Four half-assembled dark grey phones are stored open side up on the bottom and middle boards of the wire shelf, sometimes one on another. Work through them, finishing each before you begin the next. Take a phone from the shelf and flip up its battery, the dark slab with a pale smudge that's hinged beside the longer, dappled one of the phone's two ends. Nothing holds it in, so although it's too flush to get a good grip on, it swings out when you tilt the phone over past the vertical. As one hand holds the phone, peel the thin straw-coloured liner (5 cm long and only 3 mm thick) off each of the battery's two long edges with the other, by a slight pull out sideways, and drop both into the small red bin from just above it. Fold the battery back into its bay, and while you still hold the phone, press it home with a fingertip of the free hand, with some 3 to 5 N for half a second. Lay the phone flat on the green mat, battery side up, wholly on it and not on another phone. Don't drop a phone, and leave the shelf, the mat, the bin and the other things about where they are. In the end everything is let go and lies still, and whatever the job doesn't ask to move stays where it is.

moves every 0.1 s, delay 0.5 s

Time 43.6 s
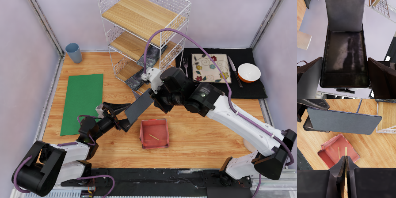C560 R500679348439569539555501584001 L478697352573502568471411535075

R481525501507500510499
R483520502506501509499
R485512503504501507499 L500495499504500500490
R486508503503501505499 L501490498509500500490
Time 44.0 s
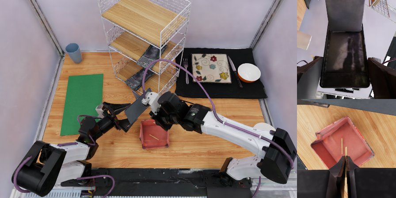C560 R502707341441574534551501586001 L478697352573502568471411535075

R489504503502500503499 L500482497517500502490
R491503502 L500474495525500503490
R494503500 L500475494530499507490
R495504500 L501478494532498510490
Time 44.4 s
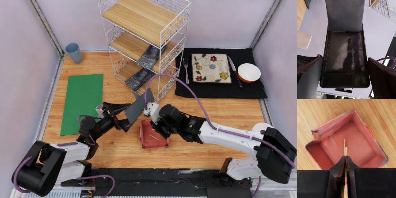C560 R500718339438570536550500587001 L478697352573502568471411535075

R496505499 L501487495532497514490
R496505499 L501494497532496517490
R497505499 L501500499535495522490
R498503499 L501505500537495526490
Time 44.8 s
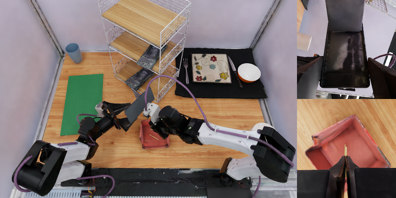C560 R498719340435567537550500586001 L478694352573497568473407526075

L501513503538496533490
L501519506538498538490
L501519507533499534490
L500516508526500529490
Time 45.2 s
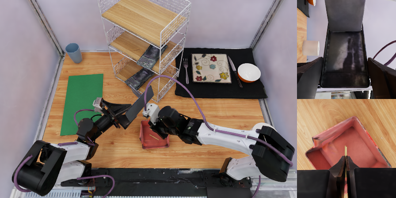C560 R498719340435566537550500587001 L478692351573490567485401502075

L499512506517500520490
L499509504510500513490
L499504502507500507490
L498500502505499504490
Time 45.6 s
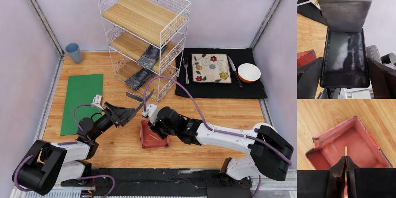C560 R497720340435567537550500587001 L479695351575491566513405472075

L498498502504499502490
L499498502503499502490
L499498502503500501490
L499498502
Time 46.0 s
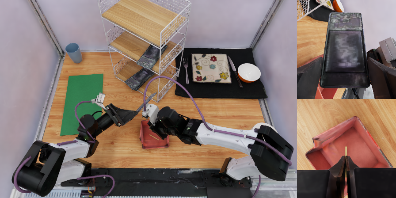C560 R497720340435567537550500587001 L479699352577496564530414459075

L499497501
L500498500
L501498500
hold
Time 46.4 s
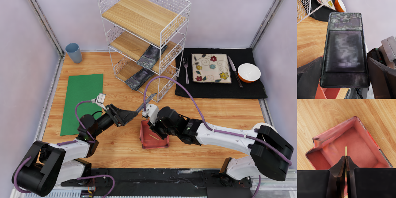C560 R497720340435567537550500587001 L479699353577496564532416457075

hold
hold
hold
hold
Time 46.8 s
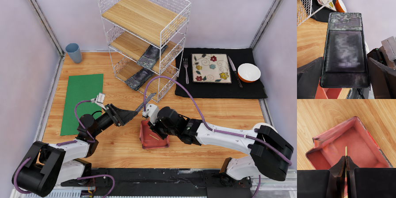C560 R497720340435567537550500587001 L478699353576496564533417456075

hold
hold
hold
hold
hold
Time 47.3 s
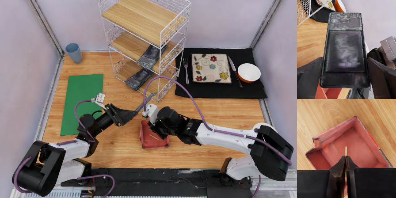C560 R497720340435567537550500587001 L478699353577496564533417455075

R500500500500500500515 L499506502505500508490
R500500500500500500515 L499511504511501515490
R500500500500500500513 L496519507521503527490
L494525509528504536490
R498491501501499503500 L491529508533506541490
R496482502503498507500 L490530507535509544490
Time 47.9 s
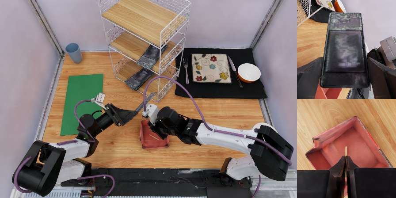C560 R497720340435567537550500587002 L478699353577495564533417455075

R492465505506496512500 L490528504533511541490
R489448507509494518500 L490526503530511538490
R485433510512491523500 L492522499524510530490
R483425513514490526500 L493519497518509524490
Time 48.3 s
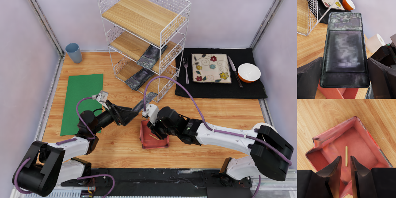C560 R497720340435567537550500587015 L478701356578500562548436440075

R472431520513488523500 L495514496511507516490
R461437526513485521500 L497509496506505510490
R449453533510484514500 L498506496503504505490
R443470537507483509500 L499504495501503503490
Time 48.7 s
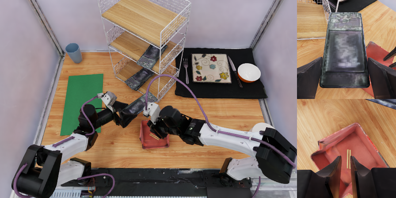C560 R496713340430560538548502588015 L475706359581511558558478422075

R449490533505485504500 L499504495499502502490
R458501527504487503500 L500504495
R473506519505491503500 L500504496
R481506515505493504500 L500502497
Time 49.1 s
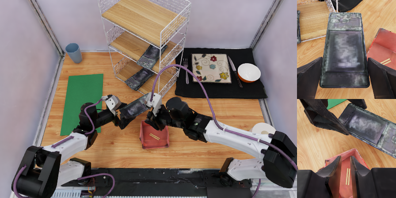C560 R489698345417543535541504591015 L474709359582516555556497417075

R487501513506495505500 L500502498
R490497512506497506500
R492495511506498506500
R494495510505498505500
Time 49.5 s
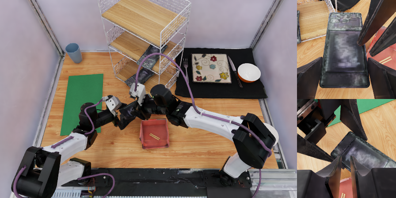C560 R474701353413542526530505595015 L474709359582517554555498416075

R497496508504498504500
R499498506503498502500
R500497505503498502500
R501497505503498502500
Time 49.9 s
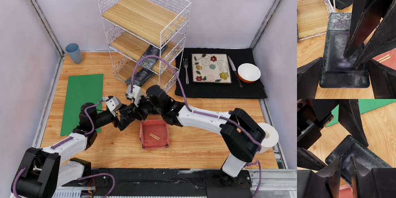C560 R470705355412541523527504596015 L474710358583518553554498416075

R501497505503498502500
R501498505503498502500
R501499504
R501500503
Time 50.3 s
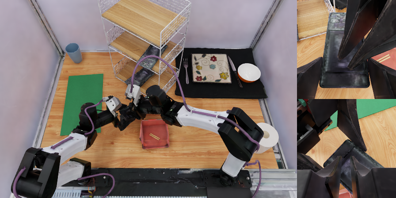C560 R469705356411539524527503596015 L474710358583518553554498416075

hold
hold
hold
hold
